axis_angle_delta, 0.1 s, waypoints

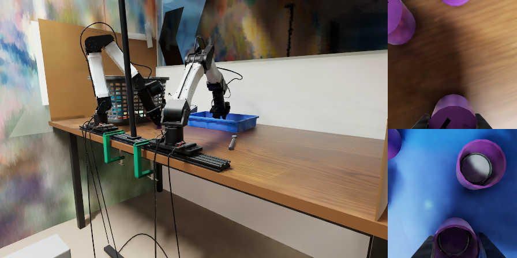R 537 -77 28, 43 14 -89, 31 -95 1, 26. L 263 147 29, 38 -15 -91, -37 -93 0, 26. Camera -519 -792 242, 74 64 -20, 66 -75 0

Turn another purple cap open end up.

right rotation: 0.18 0.80 0.58 0.4; gripper: 2.3
left position: 0.1 -0.1 0.3; rotation: 0.20 0.52 -0.83 0.3; gripper: 2.0
